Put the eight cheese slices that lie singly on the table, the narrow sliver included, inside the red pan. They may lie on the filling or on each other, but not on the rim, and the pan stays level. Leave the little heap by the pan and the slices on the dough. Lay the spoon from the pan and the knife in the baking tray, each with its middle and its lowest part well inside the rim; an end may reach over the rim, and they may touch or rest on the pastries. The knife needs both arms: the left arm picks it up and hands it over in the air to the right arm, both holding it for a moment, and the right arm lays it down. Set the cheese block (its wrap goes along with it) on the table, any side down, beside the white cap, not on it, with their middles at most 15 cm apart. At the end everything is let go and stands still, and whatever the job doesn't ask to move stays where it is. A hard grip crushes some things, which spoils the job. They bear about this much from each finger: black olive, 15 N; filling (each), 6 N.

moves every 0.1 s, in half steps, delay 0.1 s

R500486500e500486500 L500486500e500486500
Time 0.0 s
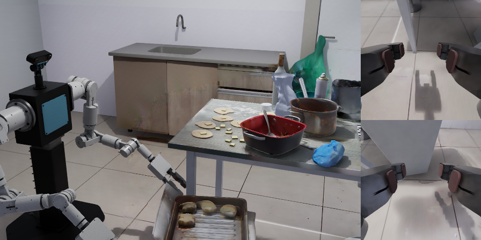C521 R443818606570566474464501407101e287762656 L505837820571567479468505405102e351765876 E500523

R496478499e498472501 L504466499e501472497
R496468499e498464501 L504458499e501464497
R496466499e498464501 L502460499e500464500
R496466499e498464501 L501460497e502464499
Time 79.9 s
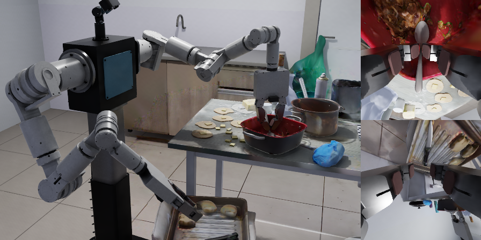C521 R511705555562574526469493595058e388679551 L604675684504600500401504485017e544604729 E520557

L497446494478502500500
L495446494472500497500
L493448495471498493500
L496462496477500492500
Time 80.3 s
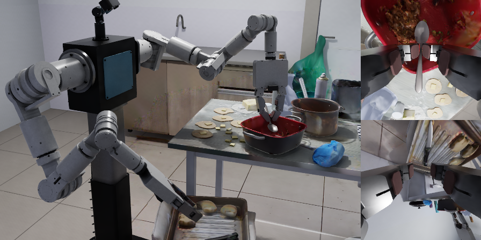C521 R511705555562574526469493595057e388679551 L603663682505598482401503485017e546606735 E520557

L495474494483500494500
R500502500500500500505 L498488498492500497500
hold
hold
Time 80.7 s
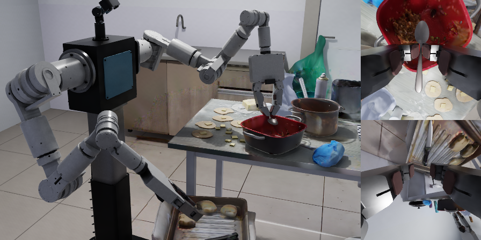C521 R512705555562574526468493595055e389679551 L603658682509596473401505484017e545612739 E520557

R500500500500500500506
hold
hold
R500502500500500500505
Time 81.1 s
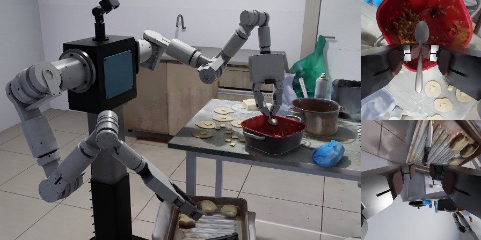C521 R512705556562574526468493595056e389679551 L603658682509596473401505484017e545612739 E520557

hold
hold
R500500500500500500506
hold
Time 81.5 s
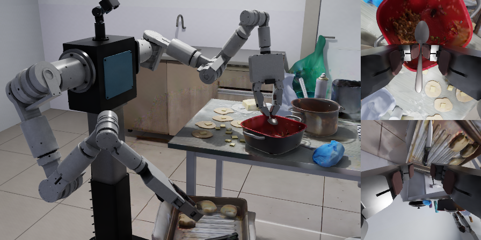C521 R512705556562574526468493595058e389679551 L603658682509596473401505484017e545612739 E520557

hold
R500500500500500500505
hold
hold
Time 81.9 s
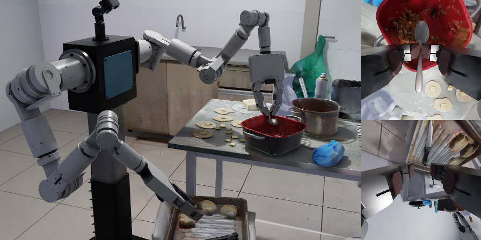C521 R512705556562574526468493595055e389679551 L603658682509596473401505484017e545612739 E520557

R500502500500500500505
hold
hold
hold
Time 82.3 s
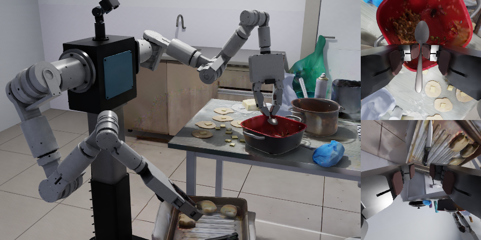C521 R512705556562574526468493595055e389679551 L603658682509596473401505484017e545612739 E520557

hold
hold
hold
hold
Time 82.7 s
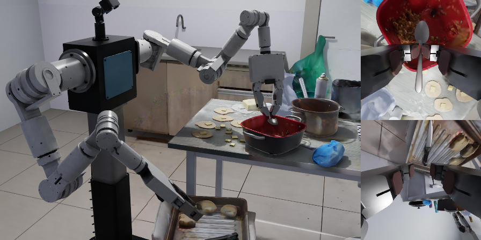C521 R512705556562574526468493595057e389679551 L603658682509596473401505484017e545612739 E520557

hold
hold
hold
hold
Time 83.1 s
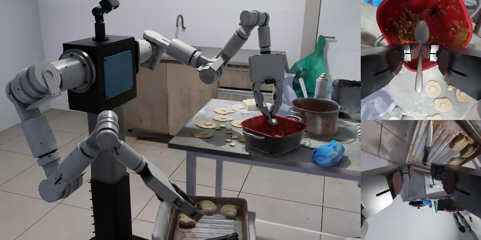C521 R512705556562574526468493595057e389679551 L603658682509596473401505484017e545612739 E520557

hold
R500500500500500500506
hold
hold
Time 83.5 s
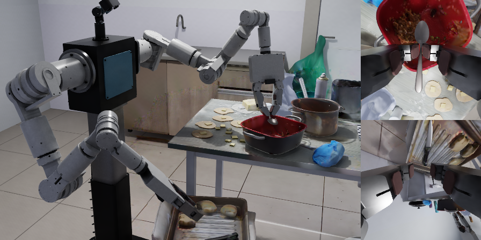C521 R512705556562574526468493595055e389679551 L603658682509596473401505484017e545612739 E520557

R500502500500500500506
hold
hold
R500500500500500500505
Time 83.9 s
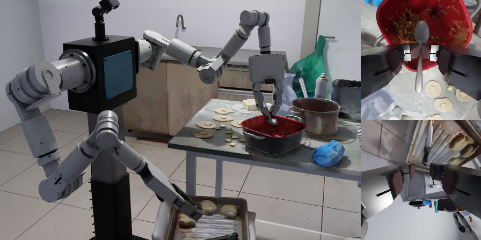C521 R512705556562574526468493595055e389679551 L603658682509596473401505484017e545612739 E520557

hold
hold
hold
hold
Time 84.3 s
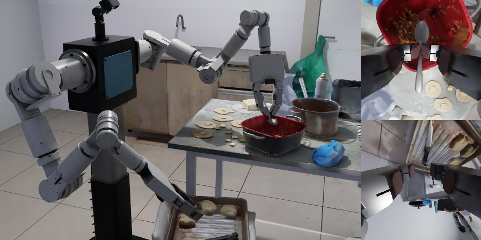C521 R512705556562574526468493595058e389679551 L603658682509596473401505484017e545612739 E520557

hold
hold
hold
hold
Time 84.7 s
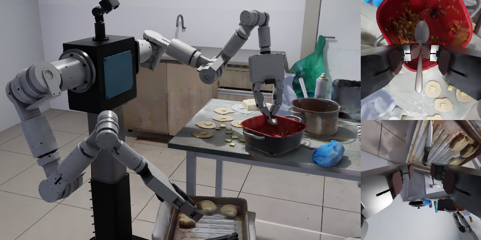C521 R512705556562574526468493595057e389679551 L603658682509596473401505484017e545612739 E520557

hold
R500502500500500500505
hold
hold
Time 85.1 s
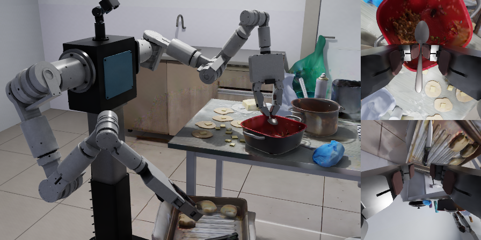C521 R512705556562574526468493595054e389679551 L603658682509596473401505484017e545612739 E520557

R500500500500500500506
hold
hold
R500502500500500500506
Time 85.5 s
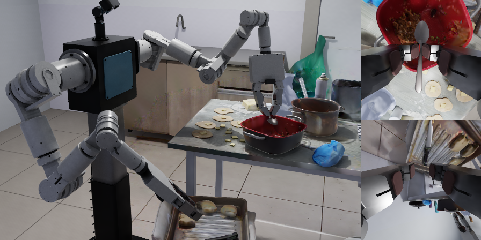C521 R512705556562574526468493595056e389679551 L603658682509596473401505484017e545612739 E520557

hold
hold
R500500500500500500505
hold
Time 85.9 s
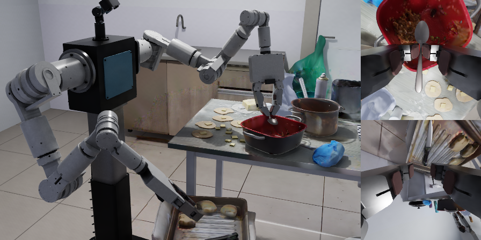C521 R512705556562574526468493595058e389679551 L603658682509596473401505484017e545612739 E520557

hold
hold
hold
hold
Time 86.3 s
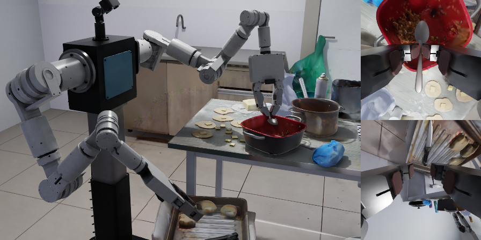C521 R512705556562574526468493595056e389679551 L603658682509596473401505484017e545612739 E520557

hold
hold
hold
hold
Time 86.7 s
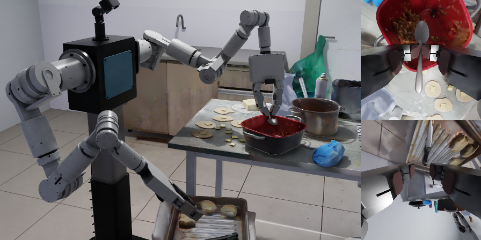C521 R512705556562574526468493595054e389679551 L603658682509596473401505484017e545612739 E520557

hold
hold
hold
R500502500500500500505
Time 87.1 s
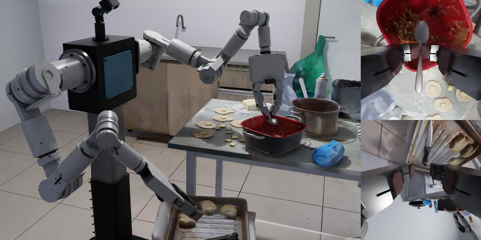C521 R512705556562574526468493595056e389679551 L603658682509596473401505484017e545612739 E520557

hold
hold
R500500500500500500506
hold
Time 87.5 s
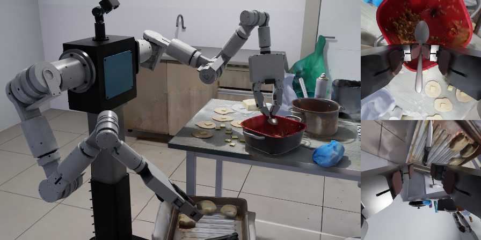C521 R512705556562574526468493595058e389679551 L603658682509596473401505484017e545612739 E520557

hold
R500502500500500500505
hold
hold
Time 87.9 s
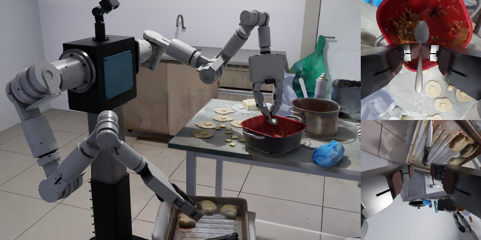C521 R512705556562574526468493595055e389679551 L603658682509596473401505484017e545612739 E520557

hold
hold
hold
hold
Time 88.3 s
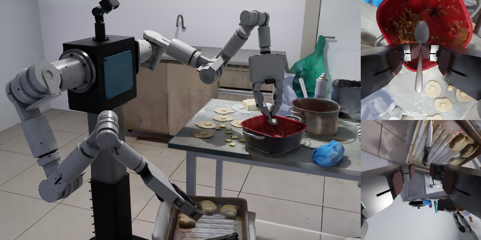C521 R512705556562574526468493595054e389679551 L603658682509596473401505484017e545612739 E520557

R500500500500500500505
hold
hold
hold
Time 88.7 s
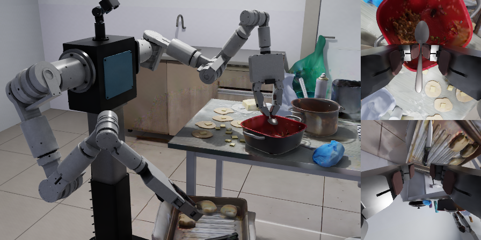C521 R512705556562574526468493595057e389679551 L603658682509596473401505484017e545612739 E520557

hold
hold
hold
hold
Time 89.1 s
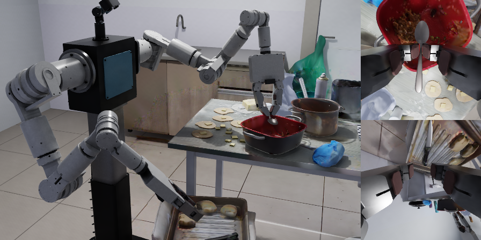C521 R512705556562574526468493595058e389679551 L603658682509596473401505484017e545612739 E520557

hold
R500502500500500500505
hold
L495490494494500497500
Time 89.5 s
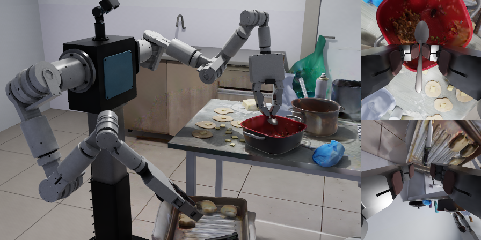C521 R512705556562574526468493595054e389679551 L603658682509596473401505484017e545613739 E520557

R500500500500500500506 L491478487485498493500
L472468462477498490500
L456462440471500489500
R500502500500500500505 L436480420479500494500
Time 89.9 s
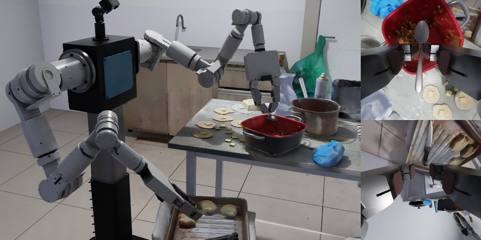C521 R512705555562574526468493595055e389679551 L599653677515591461402508482017e543620738 E520557

L425498409490500497500
L420504399
L418504399496502500500
L419504401494502501500
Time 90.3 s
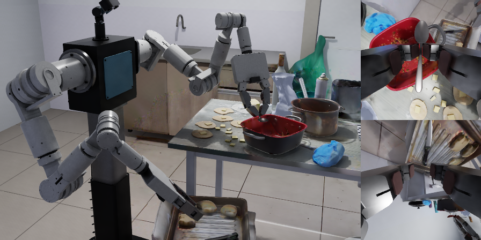C521 R512705556562574527468493594057e389679551 L584651659517587454402509481017e535628728 E520557

L421506403e470524463
L419516403496500500500e474526474
R500500500500500500505 L421524407496500498500
L422542413
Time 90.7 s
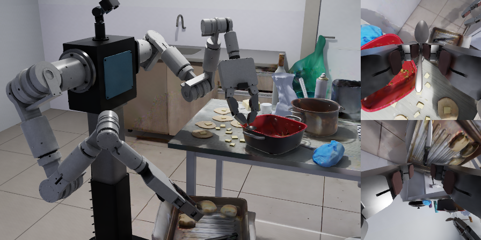C521 R512705556562574526468493594057e389679551 L568653638517585451402508480017e529633719 E520557

L422556417496504500500e474544498
R500502500500500500505 L429576428e484552522
L438592441
L443604451
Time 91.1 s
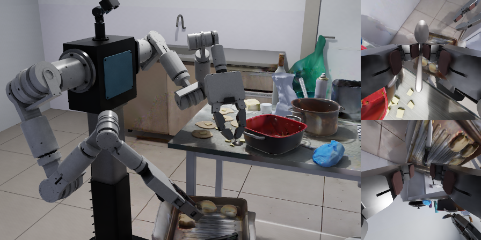C521 R512705556562574526468493595054e389679551 L553665621517584448402508481017e522642718 E520557

R500500500500500500506 L448610461500504502500e482558540
L453616470e491554553
L464622479
R500500500500500500506 L460622478502502502500
